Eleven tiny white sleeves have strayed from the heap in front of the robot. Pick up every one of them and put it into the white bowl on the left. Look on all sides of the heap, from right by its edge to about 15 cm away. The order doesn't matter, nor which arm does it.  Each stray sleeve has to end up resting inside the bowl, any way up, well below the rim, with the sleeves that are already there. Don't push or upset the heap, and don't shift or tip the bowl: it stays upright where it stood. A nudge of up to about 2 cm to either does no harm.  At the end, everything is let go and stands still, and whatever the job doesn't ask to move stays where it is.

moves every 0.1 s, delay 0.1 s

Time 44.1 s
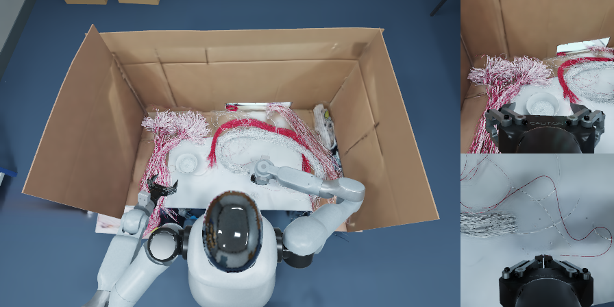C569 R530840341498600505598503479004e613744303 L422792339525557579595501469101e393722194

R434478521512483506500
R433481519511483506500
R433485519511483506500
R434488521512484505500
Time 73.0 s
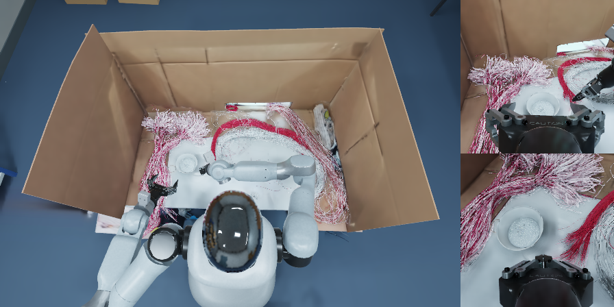C569 R450829361459585534582518554003e571749328 L422792339525557579595501469101e393722194

R445514518510491507500e465521495
R459519514505496504500
R469522512
R482518511
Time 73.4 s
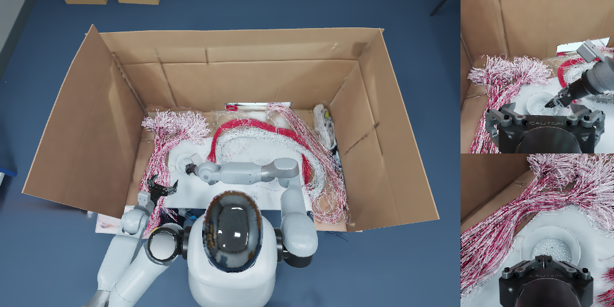C569 R430836365451579537576519562003e558755327 L422792339525557579595501469101e393722194

R493515507
R500508505e496508495
R500502503e499506496
R500499503
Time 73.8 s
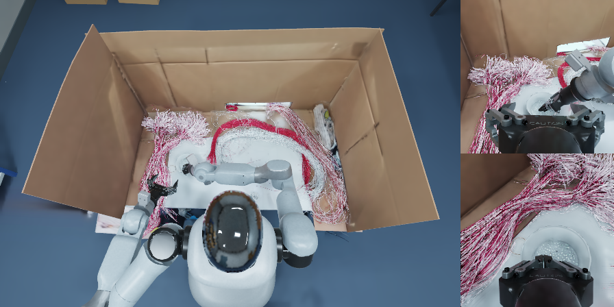C569 R428840366451579537576518562003e552757326 L422792339525557579595501469101e393722194

R501499504
R500498503
R500498503
R500499502
hold
R500499501500500500514
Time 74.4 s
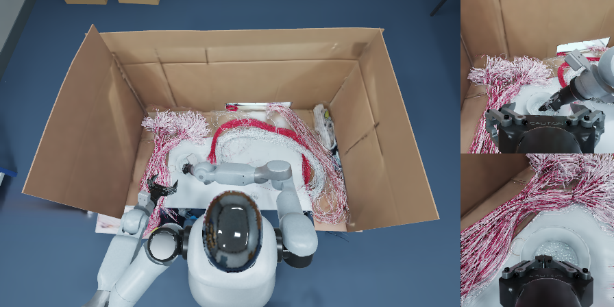C569 R428840367451579537577518562003e553757326 L422792339525557579595501469101e393722194

R500498501500500500511
R504493500500500500507
R507488499
R521482497499500499500
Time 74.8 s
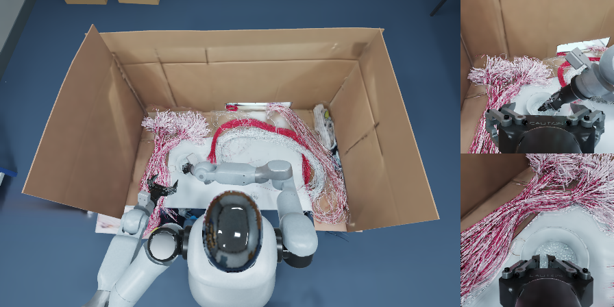C569 R430838367452579537577518562014e556756326 L422792339525557579595501469101e393722194

R533479495498500498500
R549480494496500495500
R557483490494500492500
R562487491493500491500
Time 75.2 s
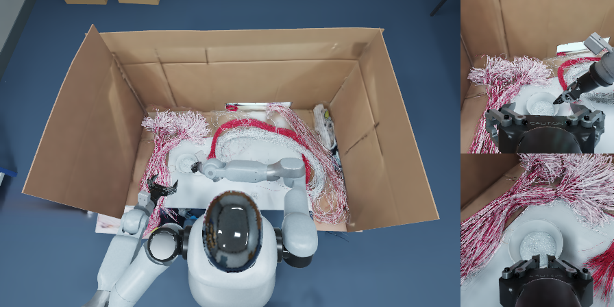C569 R450831365459585532579515560014e569751327 L422792339525557579595501469101e393722194

R562491490492500491500
R564496492493501490500
R564498492493501490500
R564501491492500491500e534469498
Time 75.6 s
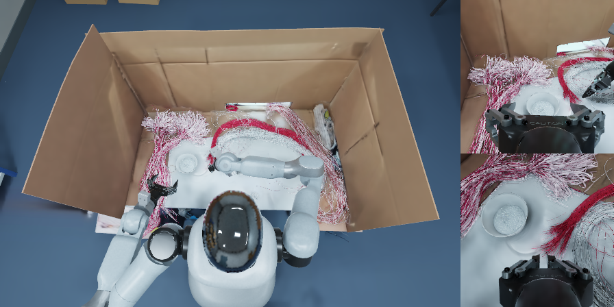C569 R476830361472594522581511558014e585743326 L422792339525557579595501469101e393722194

R565503492492501491500e532466498
R567506493493501489500
R566509491493500489500
R564511491493500490500e516448506
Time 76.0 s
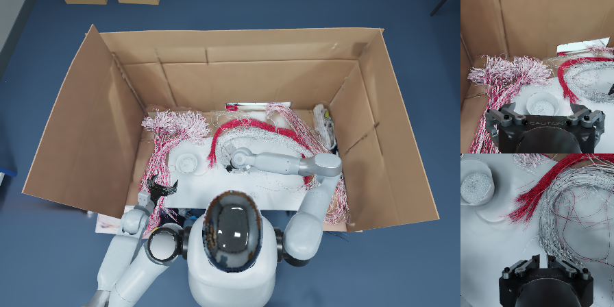C569 R503833357486598510583506556014e596730326 L422792339525557579595501469101e393722194

R566512493493500490500e509444509
R560514495494501490500
R553516497494501491500
R538517495496501495500e498478504
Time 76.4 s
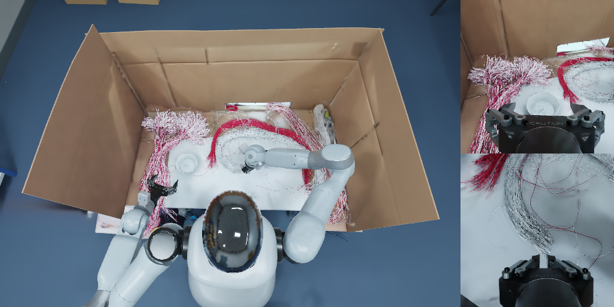C569 R525838354498600500583502555014e600715328 L422792339525557579595501469101e393722194

R532516499
R519514497
R511513497e494492505
R504507498e492490507
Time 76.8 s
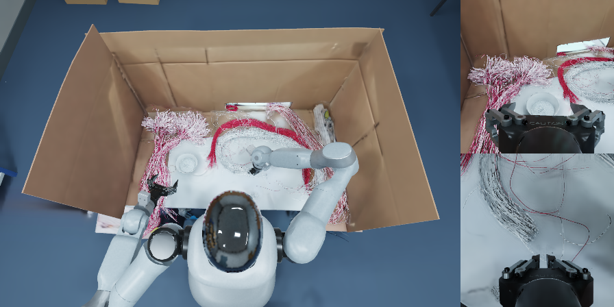C569 R533844353499600500584501554014e600711328 L422792339525557579595501469101e393722194

R504501501
hold
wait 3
R501504500
R501507501
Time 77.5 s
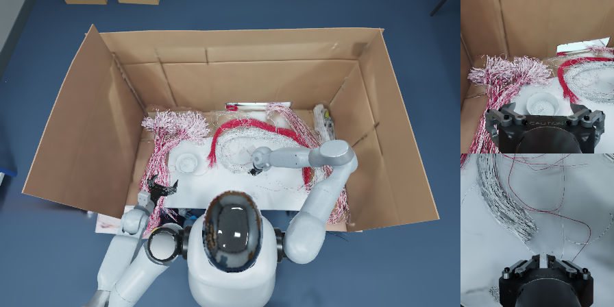C569 R534844354500600500584500555014e597709330 L422792339525557579595501469101e393722194

R501509499e487492509
R501508498e484487511
R503504501
R502503501
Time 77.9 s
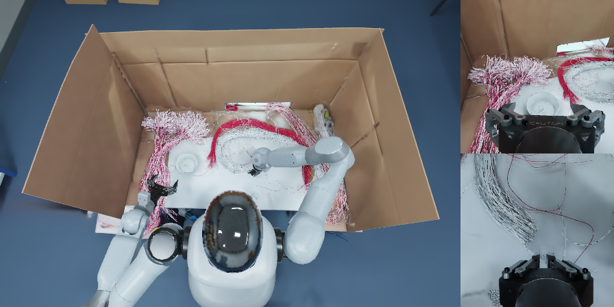C569 R534847354500600500584500555014e593706333 L422792339525557579595501469101e393722194

R500503500500500500495e487489508
R500503499500500500495e483485510
R502502499500499500495
R502501498499499500495
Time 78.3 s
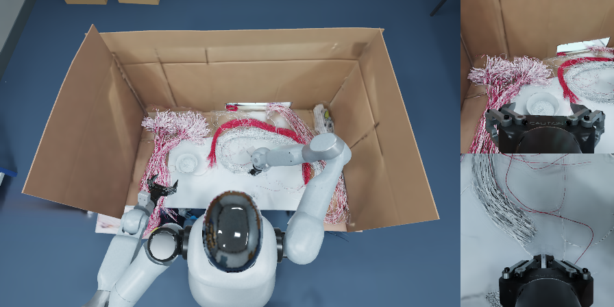C569 R534848354500600501584500555007e590703334 L422792339525557579595501469101e393722194

R501501498499500500495
R501501498
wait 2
R498495497
R496490496500500500508
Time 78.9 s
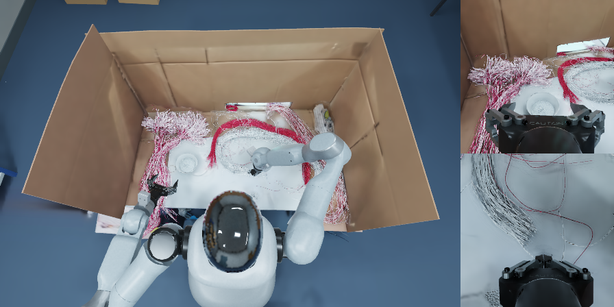C569 R534848353500600500584500555002e589701335 L422792339525557579595501469101e393722194

R485483494501500501500e492482503
R475478490503500503500e490479503
R460475488505498506500
R450476485506498508500
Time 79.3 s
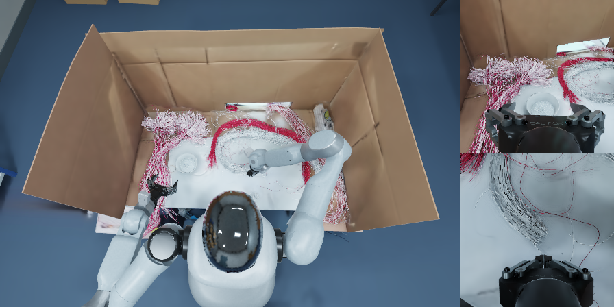C569 R525840350496600504584501554002e586697336 L422792339525557579595501469101e393722194

R438478493507498510500
R434480500508498511500
R434484509508499511500e491521506
R435487513507499510500e491529505
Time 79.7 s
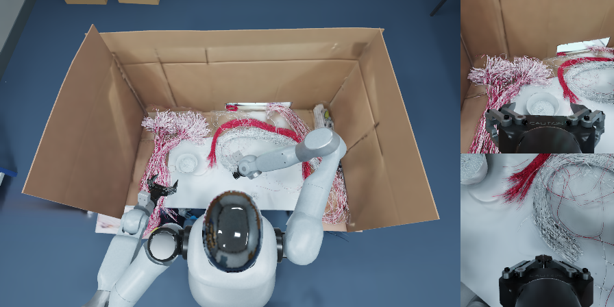C569 R500832350482597515582507557002e581699338 L422792339525557579595501469101e393722194

R435491519508499510500
R434492522508499511500
R436495521508499510500e480536505
R437497521508500510500e481544502
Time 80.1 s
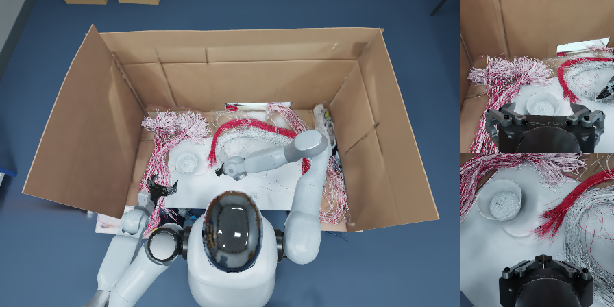C569 R473829359467591526580511559003e573710340 L422792339525557579595501469101e393722194

R435502516507500511500
R435504516508500511500
R440510513507500509500e472549494
R445514511506500507500e475555488
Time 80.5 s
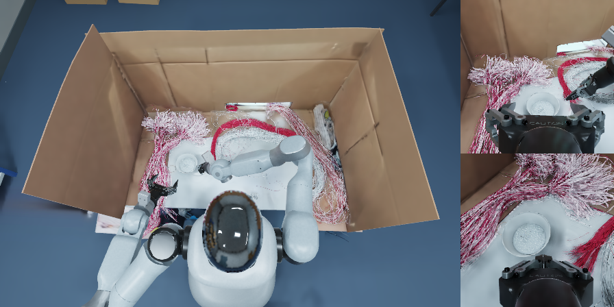C569 R447830364454581536577516562003e562726340 L422792339525557579595501469101e393722194

R459520506502501504500
R469520505
R483517507e486526490
R492514504e496527488
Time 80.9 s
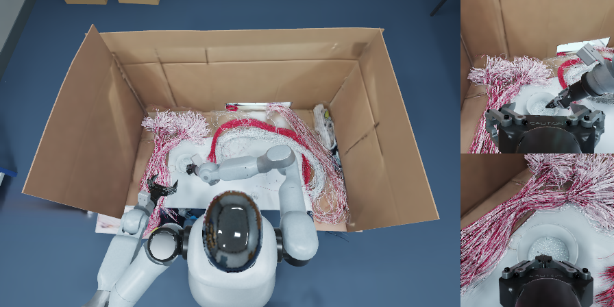C569 R433837366451579538576517563003e554739336 L422792339525557579595501469101e393722194

R498509501
R499502502
R499498502
R499498500
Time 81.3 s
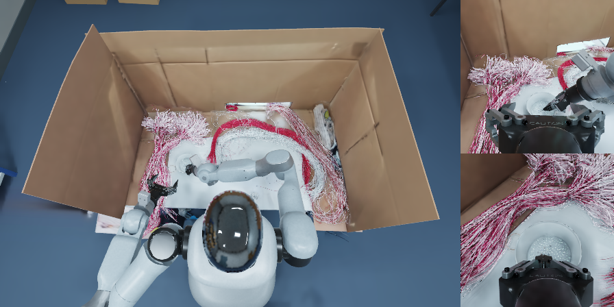C569 R433840366452579538577517562003e553745334 L422792339525557579595501469101e393722194

R499499500
hold
R499499501500500500514
R499498500499500500512
R500493500500500500508
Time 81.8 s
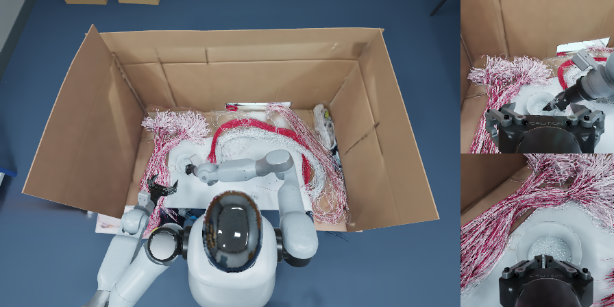C569 R433840366452579537577518562013e554745334 L422792339525557579595501469101e393722194

R500488500e509509495
R504475497e516509494
R507467491
R512463482
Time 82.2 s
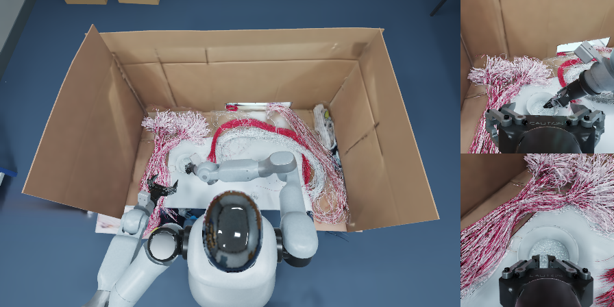C569 R435831365452579538577517561014e559746333 L422792339525557579595501469101e393722194

R519463476
R521474474e530506491
R517482476e526511488
R512493479
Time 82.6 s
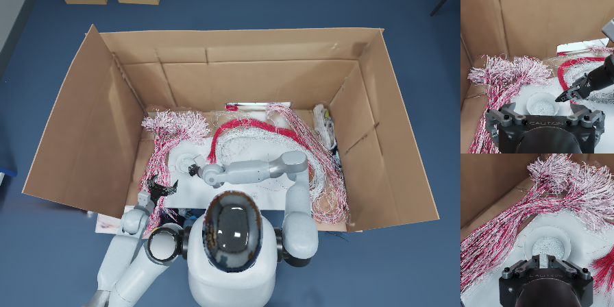C569 R443821356452579538577517562014e568745332 L422792339525557579595501469101e393722194

R508495487
R504497495
R502500498
hold
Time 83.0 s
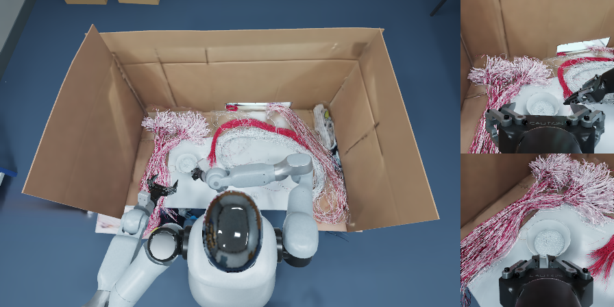C569 R445819353452579537576517562014e572746330 L422792339525557579595501469101e393722194

hold
hold
hold
hold
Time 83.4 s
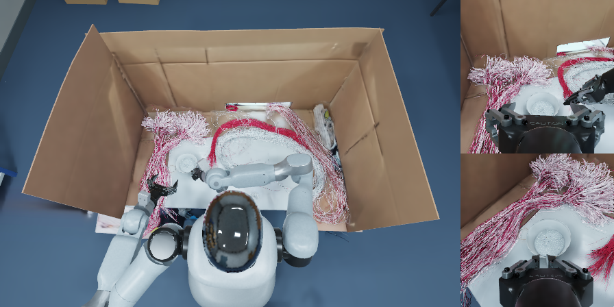C569 R445819353452579538576517562014e572746330 L422792339525557579595501469101e393722194

hold
hold
hold
hold
